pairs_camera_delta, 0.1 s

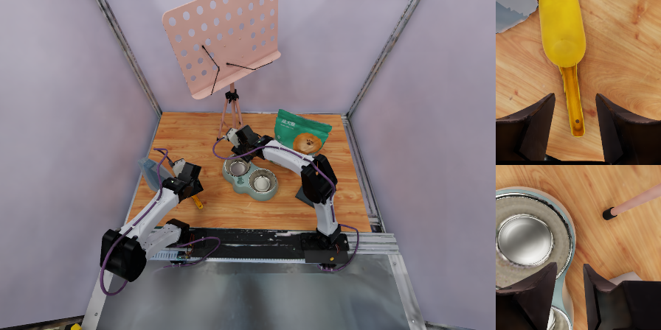R -8 -53 1008, -34 -3 94, 56 -81 18, 31. L -257 114 944, -24 -2 97, 88 -42 21, 49. Camera 941, -1 -51 -86

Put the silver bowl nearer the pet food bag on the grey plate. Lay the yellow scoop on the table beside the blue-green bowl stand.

R: position x=-9 y=-10 z=+9 rotation rx=+0.1 ry=-1.7 rz=-3.7 grip=-1 | L: position x=-4 y=+2 z=+4 rotation rx=-0.1 ry=-3.9 rz=-3.5 grip=-1
